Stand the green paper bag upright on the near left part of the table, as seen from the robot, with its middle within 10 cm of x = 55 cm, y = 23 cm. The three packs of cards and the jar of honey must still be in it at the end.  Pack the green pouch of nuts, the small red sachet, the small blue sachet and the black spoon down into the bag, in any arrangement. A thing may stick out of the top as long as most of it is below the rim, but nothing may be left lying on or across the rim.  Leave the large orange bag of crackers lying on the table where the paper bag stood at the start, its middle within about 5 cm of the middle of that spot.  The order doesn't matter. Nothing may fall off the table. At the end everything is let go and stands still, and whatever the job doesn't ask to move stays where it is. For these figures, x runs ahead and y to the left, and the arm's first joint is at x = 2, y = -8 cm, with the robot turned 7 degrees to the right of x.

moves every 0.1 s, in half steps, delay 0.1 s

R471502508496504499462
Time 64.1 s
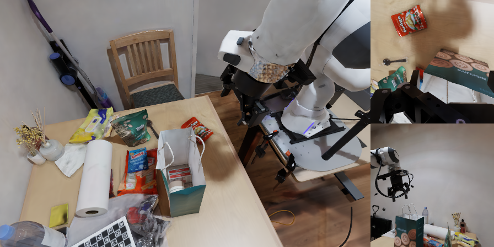C550 R533597342486597522538526411088e639515395

R442504513492506497462
R417506519488508496465
R398508520486510495476
R391510519485510493486
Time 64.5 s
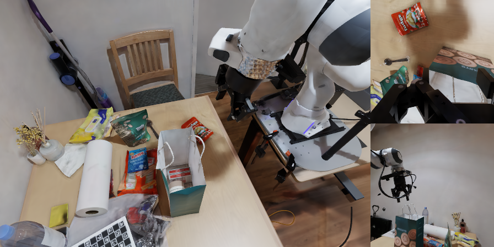C550 R527597345487597520535524409060e636515394

R393510513483508492500
R394510509483508492500
R394510509483508492500
R397510509483508492500
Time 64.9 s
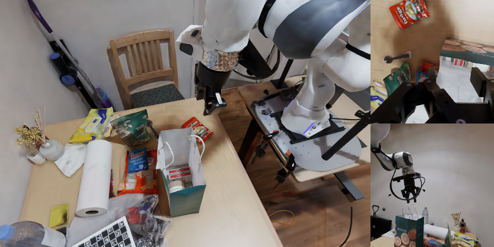C550 R513599349491598515530517406050e625515392

R403526508482508491500
R411542507482510491500
R422552506482510491500
R443540501488506493500
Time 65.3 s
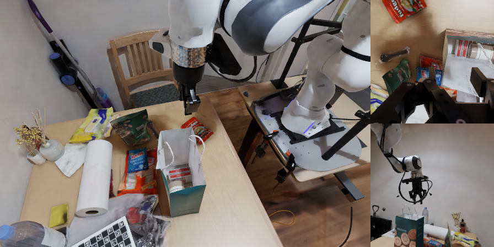C550 R501603351495600508525509404050e614518391

R462540496489504494500
R478536493490502497500
R486534492490502497500
R491532495491502498500
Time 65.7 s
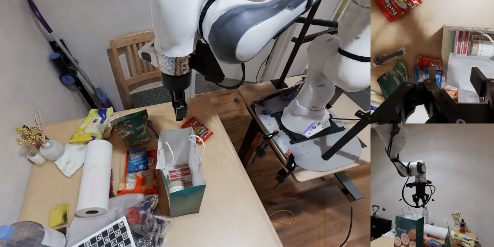C550 R496610351499600505522505403050e607520390

R493530499491502498500
R496528502493502499500
R498526503493502499500
R500526503494502498500
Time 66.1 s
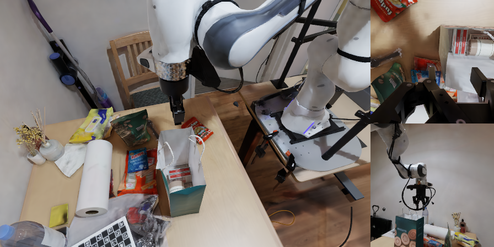C550 R495614351500600502521502402050e605521390

R500524503494502498500
R500522503493502499500
R500518503
R500512503
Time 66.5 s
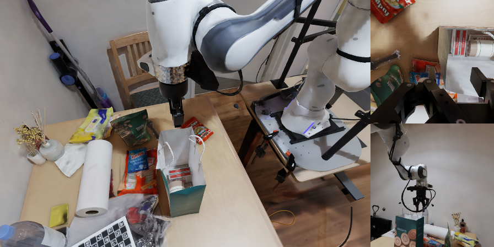C550 R495616351501600501519501402050e604521390

R502508504
R502506504
R502506504
R502506504
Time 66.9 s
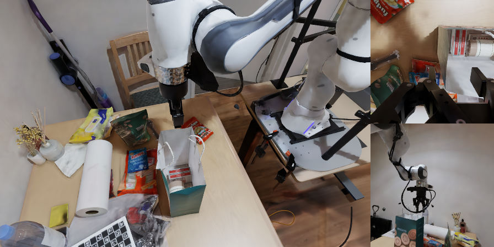C550 R494617350501600500519500402050e604521390

R502504504
R502502504
R503498502
R504496501
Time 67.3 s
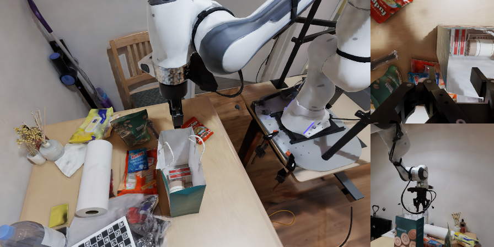C550 R494618351501600499519499402050e604521390

R504496501
R504496501
R503496500
hold
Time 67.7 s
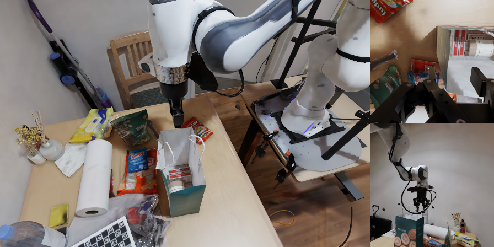C550 R495618351500600499519499402050e604521390

hold
hold
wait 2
R500530500
R500560500
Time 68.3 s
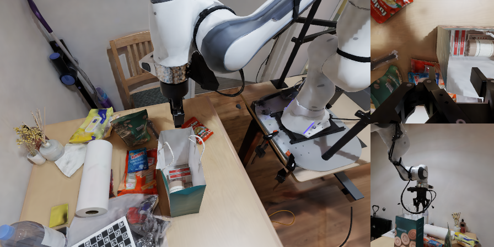C550 R495618351500600499519499402050e604521390

R500588500
R496574499
R493576499
R491572498
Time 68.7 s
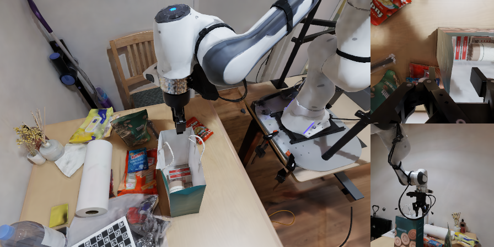C550 R496628351500600498519498402050e602522390

R491564498
R491556498
R490536500503500500460
R490518500503500500460
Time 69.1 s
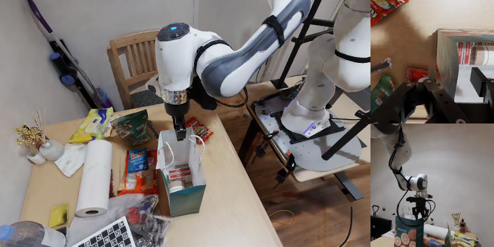C550 R496636351501600498519498402049e600523390

R490508500504500501460
R490504500504500501464
R488502499504500501474
R488502499504500501484
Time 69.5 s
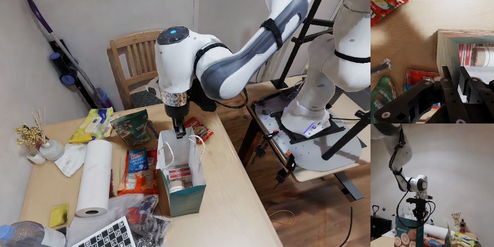C550 R496637351501600498519498402012e599523390

R488502499503500502494
R490502497
R490488497
R490474497
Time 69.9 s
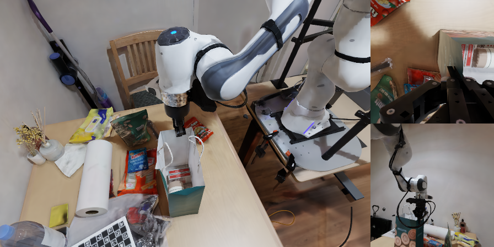C550 R496637352501600499520499402003e599523389

R491450498
R494426498
R497428500
R502438501
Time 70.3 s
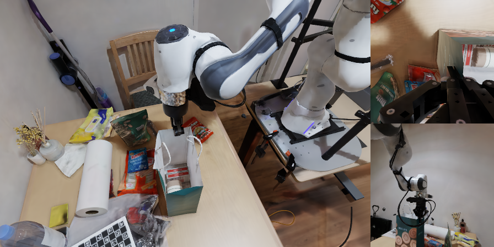C550 R494635351500600500520500402003e599523389

R506450502
R510460503
R510464503
R510464503
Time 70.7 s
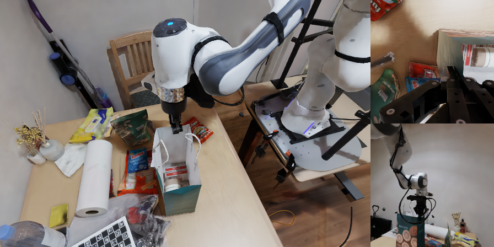C550 R493632351499600500520500402003e599523389

R509466502
R507474501
R506486499
R504498498
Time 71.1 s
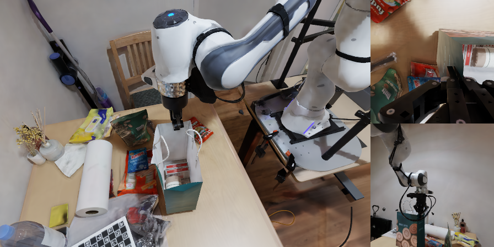C550 R494627352499600500520501402003e601522390

R502508497
R502510497
R501510498
R501510498
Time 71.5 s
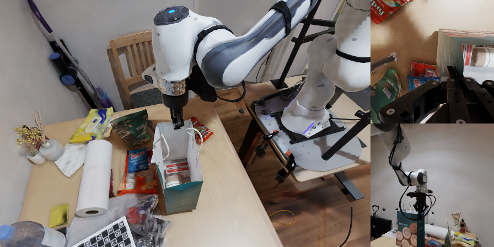C550 R495627351500600500519500402003e602522390

R498508499
R498506499
R496504499
R496502499
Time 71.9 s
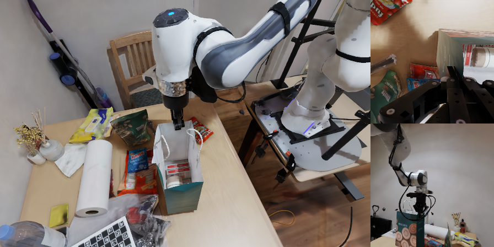C550 R495628351501600500519500402003e602522390

R496500499
R496498499
R496498499
R517498478499508502498
R540498458500518500498
R562496439500528500498
R556494450502522501498
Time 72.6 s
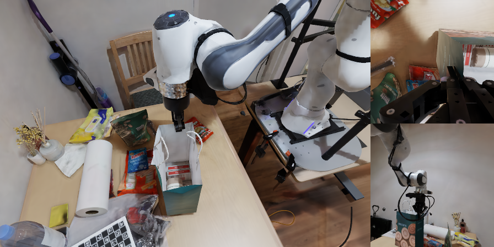C550 R498628348501600499513499401003e602522389

R566490447500524503498
R569488450500528503498
R577488446500534503498
R562490459500526503498
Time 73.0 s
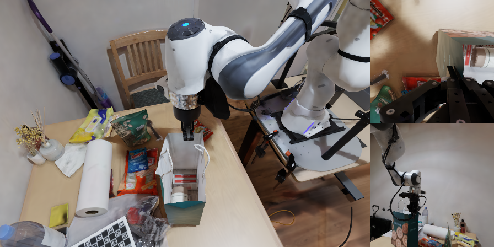C550 R506628339502600499500499400003e606520388

R564490456500526503498
R568490454499530504498
R574490446501534506498
R559490460501526506498
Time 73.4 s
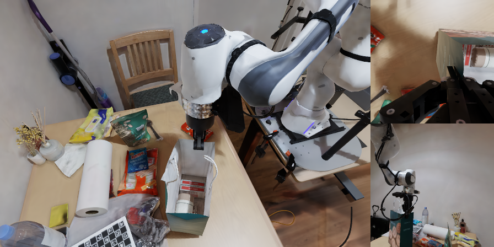C550 R514628333502600499489499401003e610519387

R563490458502526504498
R566490455502528504498
R572492447500534503498
R556490460499526504498
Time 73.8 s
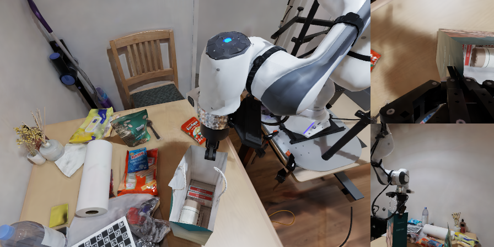C550 R522628325502600500476500403003e614518387

R559490457499526504498
R563490455501528506498
R568490449501532506498
R577492440501534506497
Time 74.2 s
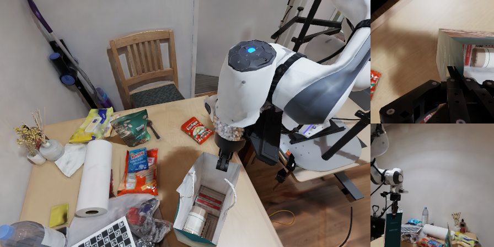C550 R531628317503600499463500407003e617518386

R579492437501536506497
R578492439501536506497
R555490459501526506497
R553490460501526506497
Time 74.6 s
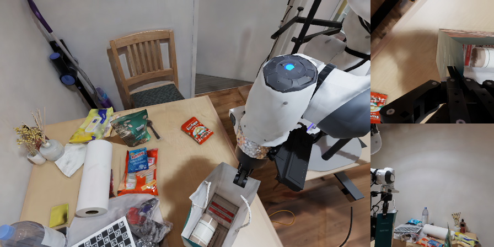C550 R543628307503600500448501414003e620517385

R553490458501530506497
R563492448501534506497
R551492461499526507497
R554492456499526507497
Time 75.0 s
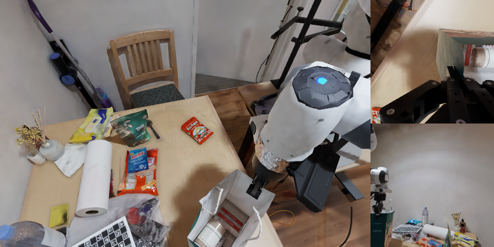C550 R552628299502600500436502423003e621517384

R557494453499530507497
R559494450501532506497
R546494460501524506498
R536506467499518504497
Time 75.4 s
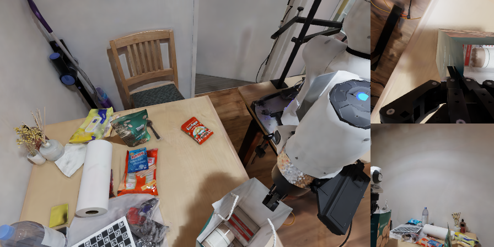C550 R561628292502600500426501432003e623517383

R524516473499516504498
R518524476499514504497
R513522483501510506497
R507524488501506506497
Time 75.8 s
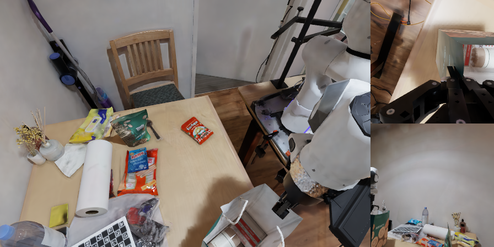C550 R564631289502600499422501437003e622517382

R501522493501504506498
R496520495501502508498
R495518496501502508497
R494518498501500508498
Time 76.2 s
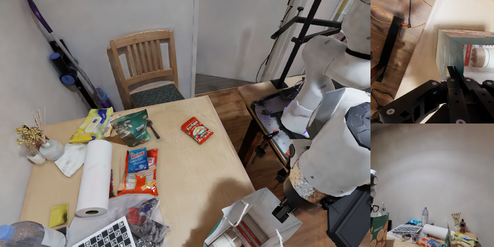C550 R565634288503600499421502439003e621518381

R496518499502500507498
R497522500502500507498
R497520500504500505498
R499518502504500505498
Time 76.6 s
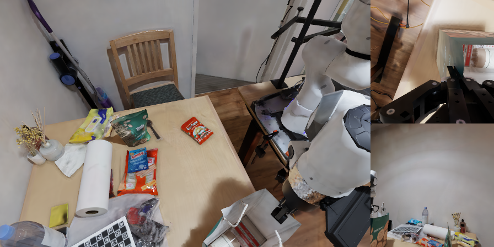C550 R565635288502600498421501439003e620518380

R499516502504500505498
R499516502504500505498
R499514502504500505498
R499514502504498505498
R500512503
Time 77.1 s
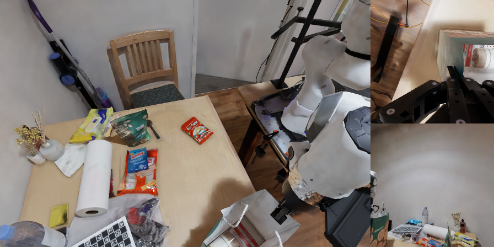C550 R565636288501600498421500439003e620518380

R500508503
R500506503
hold
hold
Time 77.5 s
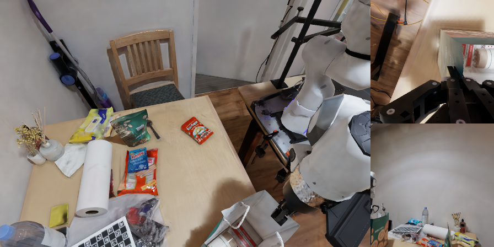C550 R565637288500600499421499438003e620518380

hold
R499502502500500500538
R499502502500500500538
R500452503501500498534
R502404504501502498525
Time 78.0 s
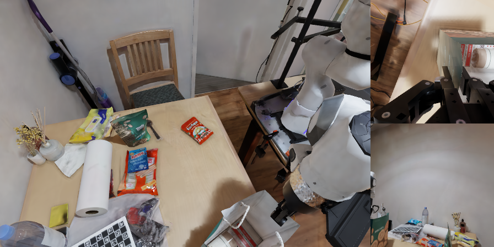C550 R565637287499600499421499438026e621518380

R486368522501496498515
R474348543502490497506
R461382566502482494500
R454426578501476493500
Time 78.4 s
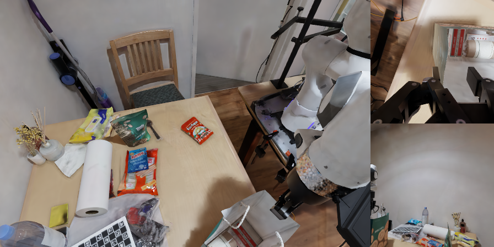C550 R559620291496600499423496437041e625517384

R452464584502472491500
R468488567500476490500
R471498566501476488500
R472498569500474490500
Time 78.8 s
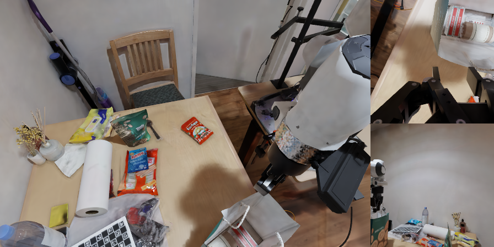C550 R549616301496600500430497429041e628516387

R466496577502472491500
R474494566499476492500
R471494566499476492500
R468494567499474492500
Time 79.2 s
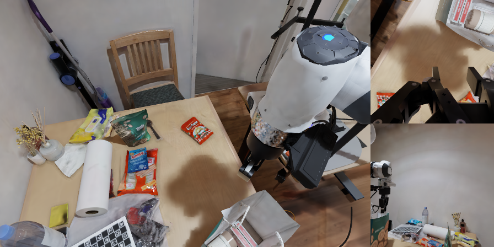C550 R542617309497600500436498423041e627516388

R460494571498472493500
R472494559499476494500
R466496560499476494519
R462498559499474494519
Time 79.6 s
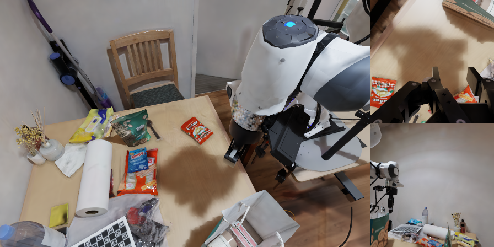C550 R534617319497600500446499416045e625516389

R451500563499470494516
R458500554499476494506
R450502552499476494500
R442502549498474496500
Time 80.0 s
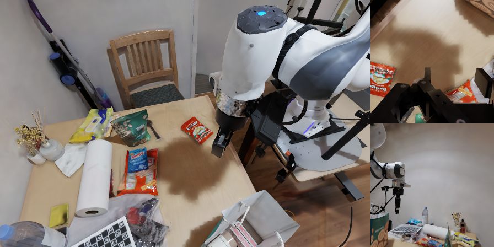C550 R528618327498600500453499412061e624516390

R430502552498470496500
R437500539498474496500
R431502540500474497500
R427504542500472497500
